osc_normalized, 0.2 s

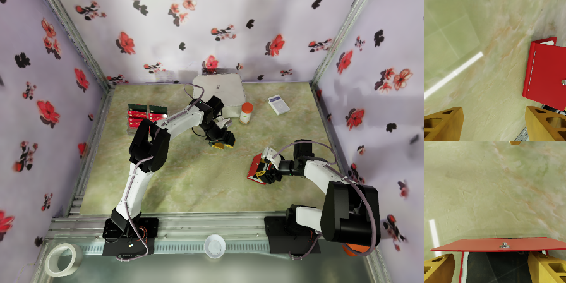R 220 -205 60, 28 74 -61, 92 -39 -5, 59. L 319 -70 66, -28 -58 -77, -28 -71 64, 49. Camera -113 -2 851, 50 -1 -86, -1 -100 0

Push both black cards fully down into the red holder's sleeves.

[0.014, 0.025, 0.012, -0.013, 0.012, 0.000, -0.30, 0.000, 0.002, -0.005, 0.002, -0.004, -0.003, -0.07]
